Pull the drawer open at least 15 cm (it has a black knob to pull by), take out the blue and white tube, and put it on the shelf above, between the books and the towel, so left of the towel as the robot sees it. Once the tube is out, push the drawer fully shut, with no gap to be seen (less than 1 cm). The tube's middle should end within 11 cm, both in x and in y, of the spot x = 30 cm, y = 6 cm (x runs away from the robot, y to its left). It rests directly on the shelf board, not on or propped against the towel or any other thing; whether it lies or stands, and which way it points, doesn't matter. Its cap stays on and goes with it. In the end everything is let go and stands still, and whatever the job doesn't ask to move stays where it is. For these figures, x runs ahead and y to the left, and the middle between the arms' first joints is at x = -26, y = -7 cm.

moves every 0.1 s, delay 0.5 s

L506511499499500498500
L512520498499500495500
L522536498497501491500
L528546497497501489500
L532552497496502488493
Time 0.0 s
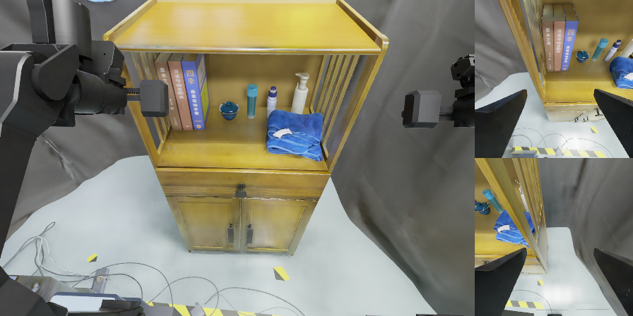C546 R598570347501564577600500498087 L447566354502560580600501496086

L531553497496501487493
L531553497496501487495
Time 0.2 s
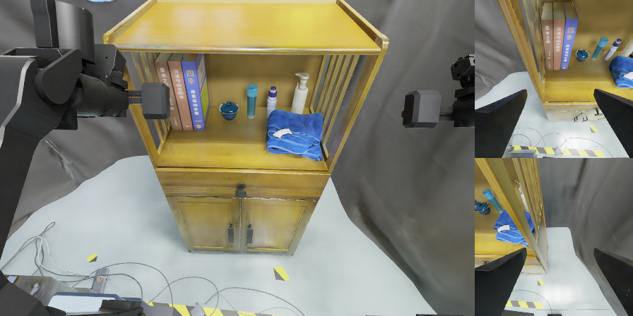C546 R598570347501564577600500498087 L449570353504561579600498497086

L532553496496502487500
L533553496496502487494
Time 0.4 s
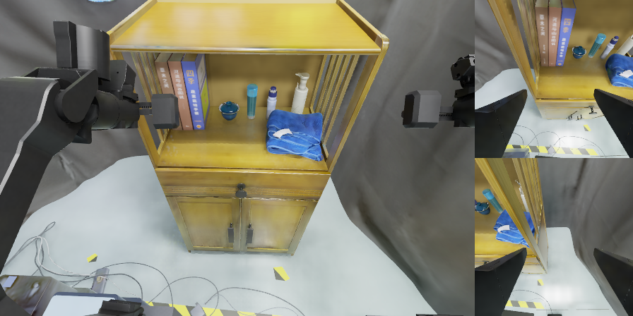C546 R598570347501564577600500498087 L454579353509562578600491496086

L532553496496501487500
L532553497496501487500
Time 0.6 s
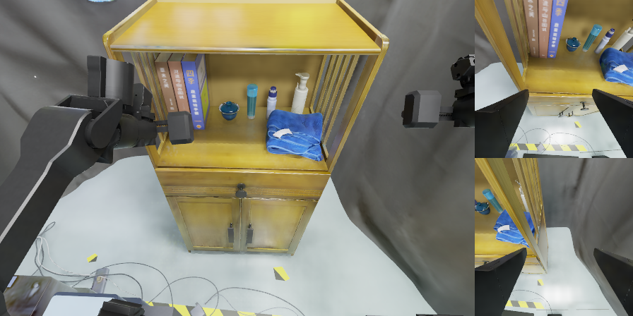C546 R598570347501564577600500498087 L460590352515564576598482496076

L532553497496501487500
L532553497496502487495
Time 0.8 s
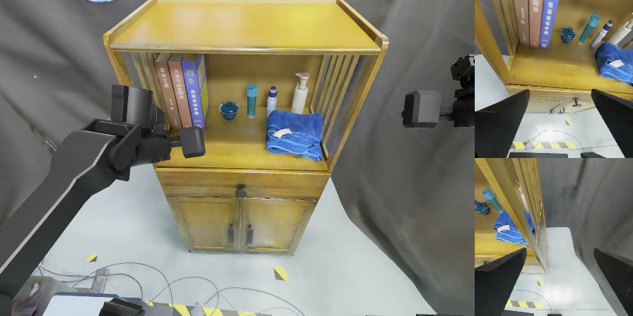C546 R598570347501564577600500498087 L467601351521564574596473496075

L532553496496502487495
L530551497496501488494
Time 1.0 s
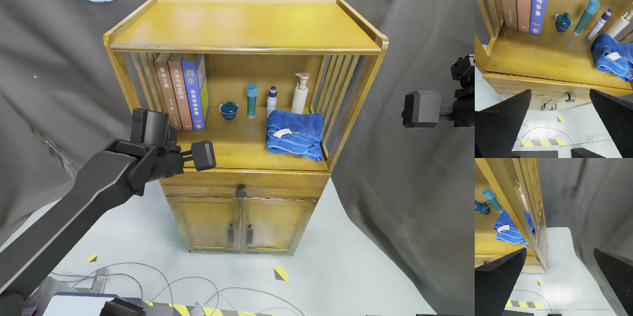C546 R598570347501564577600500498087 L473612351527564572593465496073

L530549497496501489500
L523537498497501491500
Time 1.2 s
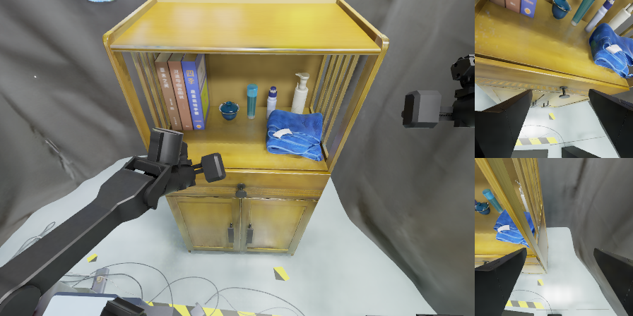C546 R598570347501564577600500498087 L480622350533563570590456496073

L516526498498501493500
L508512499500501497500
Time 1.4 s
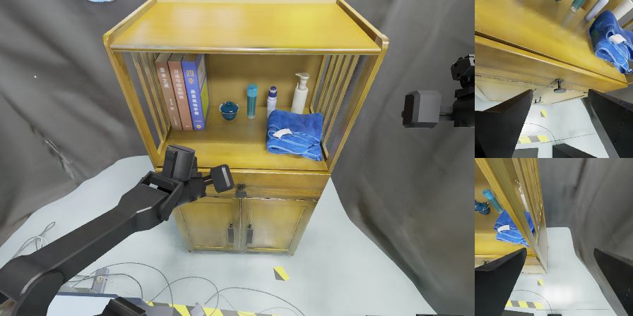C546 R598570347501564577600500498087 L486633349540562567586448497064

L503503500
hold
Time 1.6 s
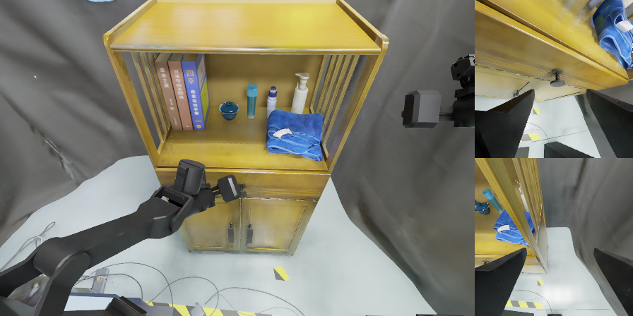C546 R598570347501564577600500498087 L492644348545561566581442498066

hold
hold
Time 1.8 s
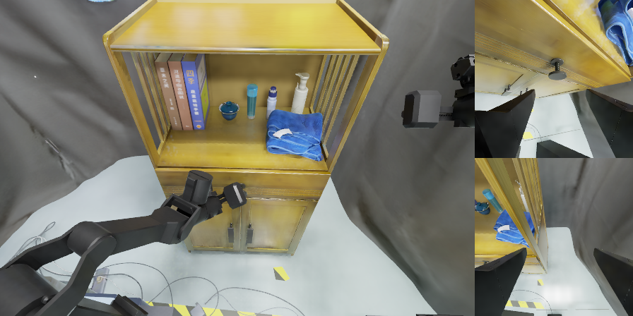C546 R598570347501564577600500498087 L495649348548559564578438499065

hold
L504506511
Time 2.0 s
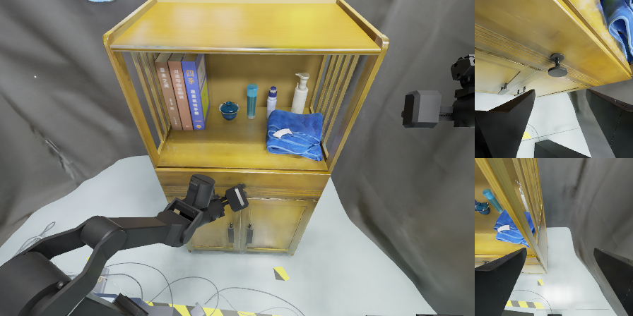C546 R598570347501564577600500498087 L496650348549559564578437498065

L508512521
L511515525
L512516524
L512515520
L512513517
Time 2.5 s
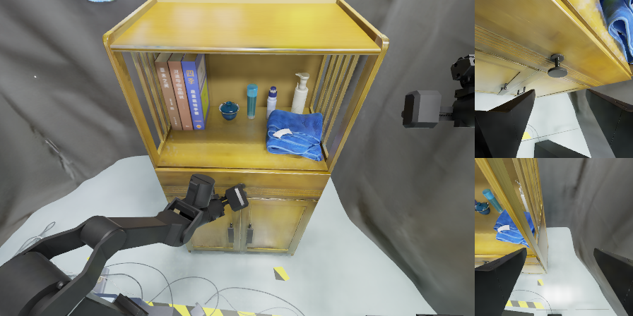C546 R598570347501564577600500498087 L496651349549559564578437499065

L508508510500500500460
L504503504500500500460
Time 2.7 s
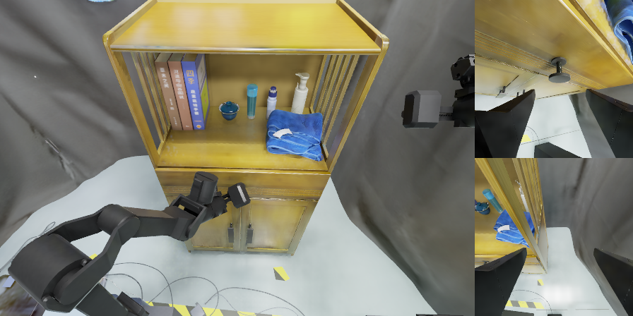C546 R598570347501564577600500498087 L498653353549559564578437498065

L501501500500500500460
L499500500500500500464
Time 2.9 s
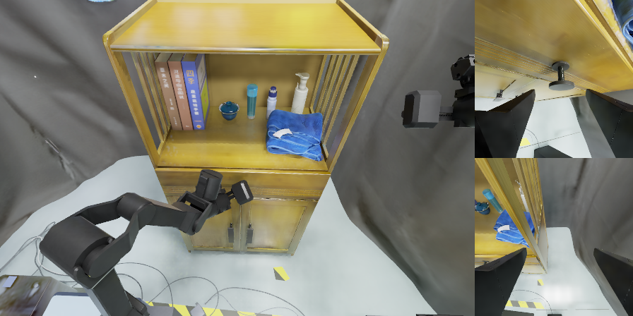C546 R598570347501564577600500498087 L501657359549559564578437498065

L499500501500499499465
L499500501500499500465
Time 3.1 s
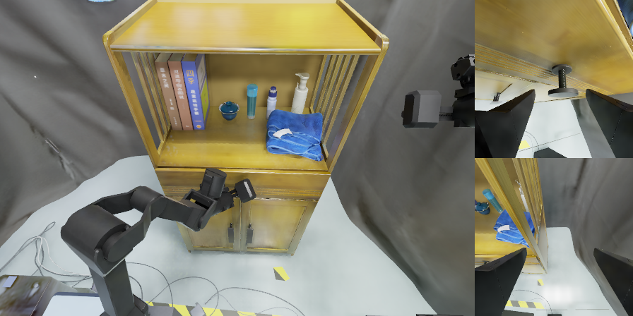C546 R598570347501564577600500498087 L503659361549559564578437498058

L499500490500500500465
L499500480
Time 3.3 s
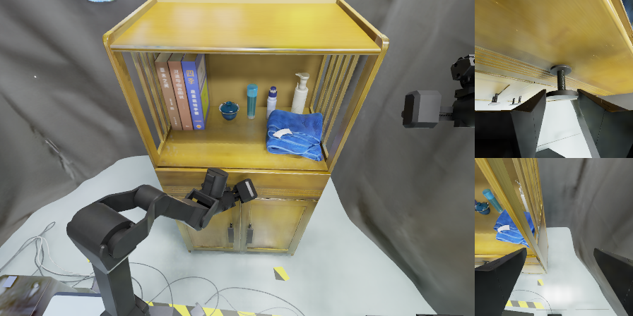C546 R598570347501564577600500498087 L503659361549559564578437498035

L498502466
L498501458
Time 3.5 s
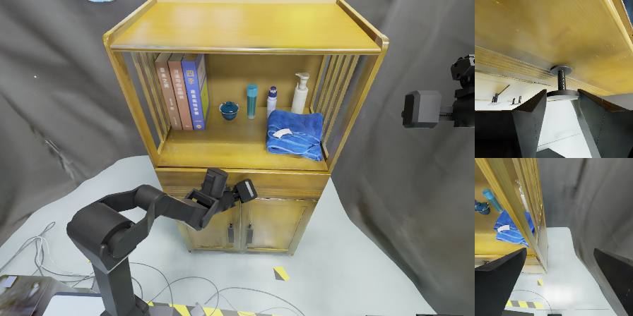C546 R598570347501564577600500498087 L503659361550559564578437498035

L497502450
L498500449
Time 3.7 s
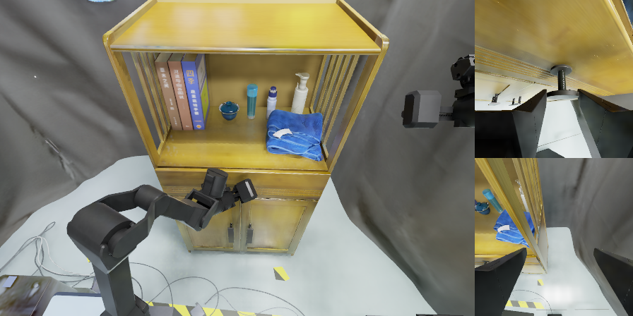C546 R598570347501564577600500498087 L503659360550559564578437498035

L497501448
L498501448
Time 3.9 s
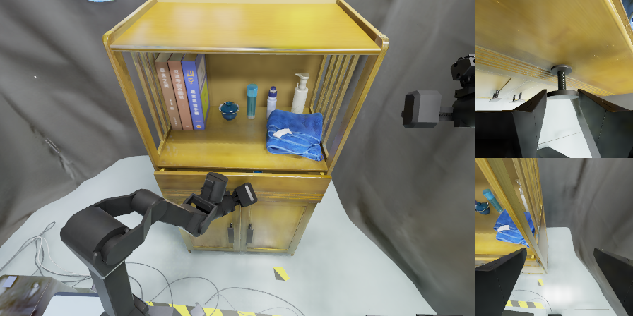C546 R598570347501564577600500498087 L503659354549559564578437498035

L497501449
L497501450
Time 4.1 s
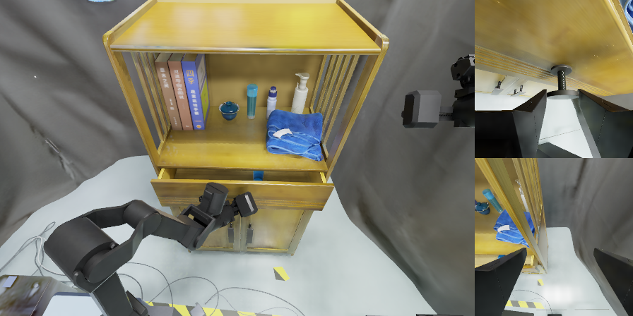C546 R598570347501564577600500498087 L503659344550559564578437498035

L498500461
L498500471
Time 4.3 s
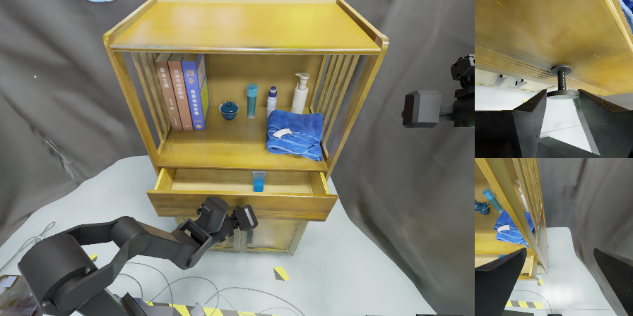C546 R598570347501564577600500498087 L502659334550559564578437498035

L499499486
L499500496
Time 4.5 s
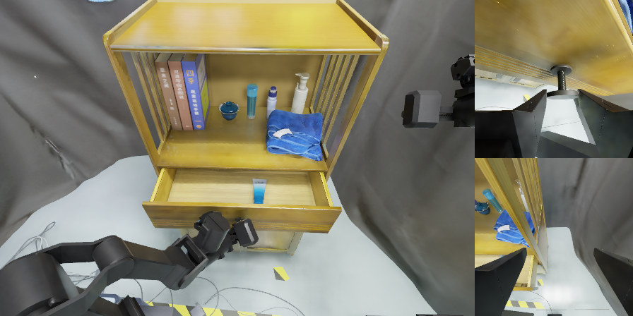C546 R598570347501564577600500498087 L502659323550559564578437498035

hold
hold
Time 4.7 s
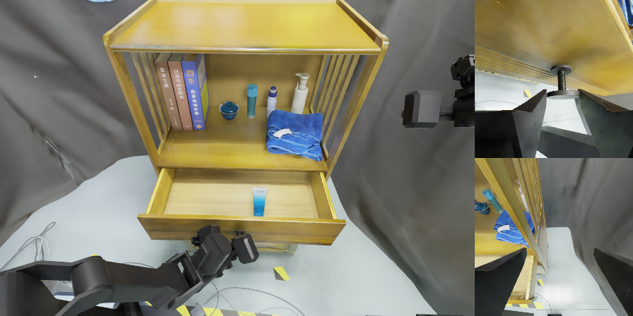C546 R598570347501564577600500498087 L502659315550559564577437498035

hold
hold
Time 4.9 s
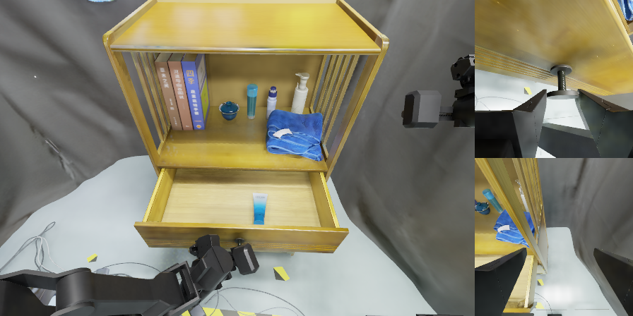C546 R598570347501564577600500498087 L502659311550559564577437498035

L498499501500499500530
L498498500500500500530
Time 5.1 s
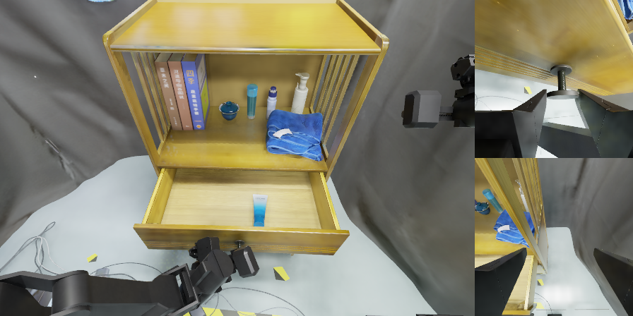C546 R598570347501564577600500498087 L502659311550559564577437497035

L495494500500500500529
L493492499500500500508
L488480497499501503500
L485467496498502505500
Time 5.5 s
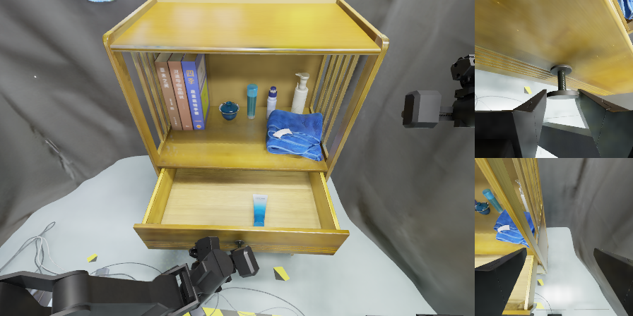C546 R598570347501564577600500498087 L502659311550559564577437497036

L495451499495504514500
L506441503492506522500
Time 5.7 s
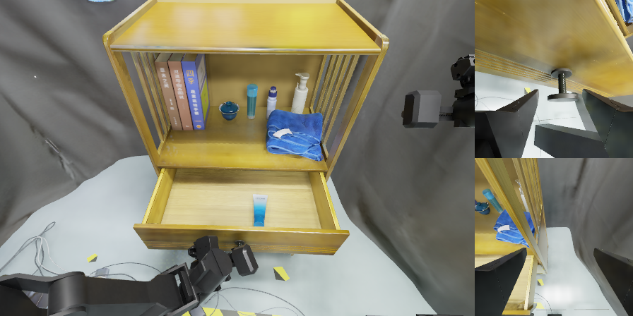C546 R598570347501564577600500498087 L501658312549558565577437498067

L517434511490508526500
L518440515489508529500
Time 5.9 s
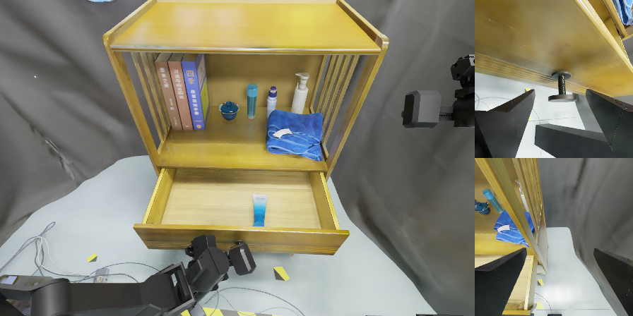C546 R598570347501564577600500498087 L499655312549558565577436498065

L527462532490507527500
L534483546491507526500
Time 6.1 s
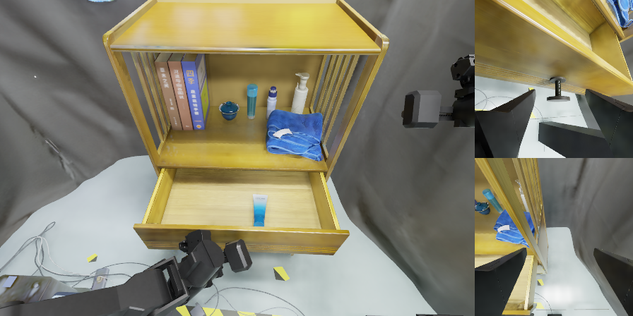C546 R598570347501564577600500498087 L496646311544565562583444499064

L532513550493506521500
L528530546494505516500
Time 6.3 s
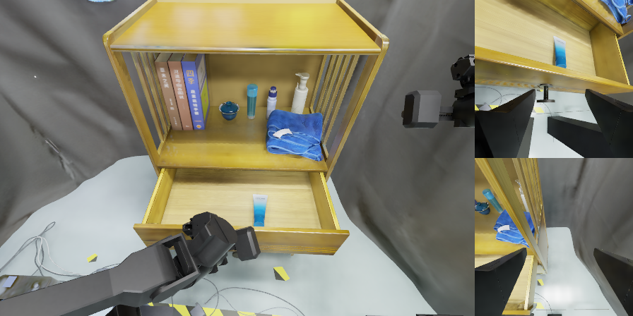C546 R598570347501564577600500498087 L499633313534576555592460497064

L515550532496502509500
L507559520499501503500
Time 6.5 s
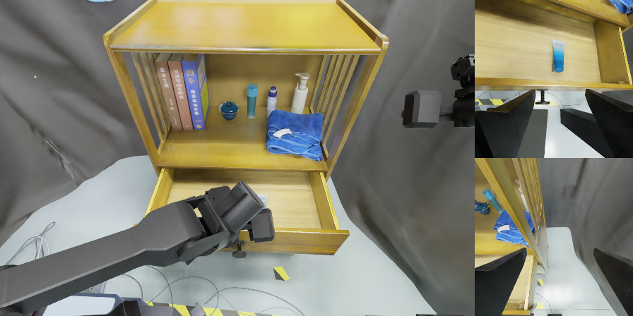C546 R598570347501564577600500498087 L504623318521585548598478495064

L502550510
L501536507
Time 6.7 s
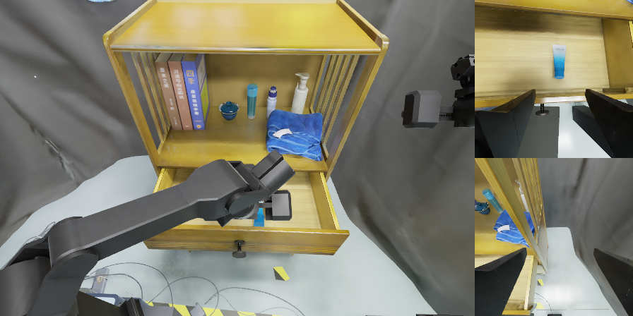C546 R598570347501564577600500498087 L511624329509590543599494491064

L501516503
L501507500
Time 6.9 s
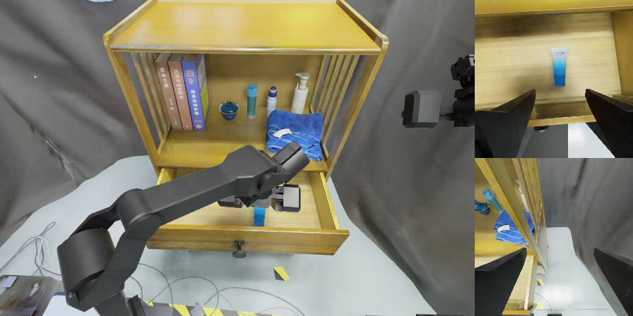C546 R598570347501564577600500498087 L514631335504591540599500490064

hold
hold
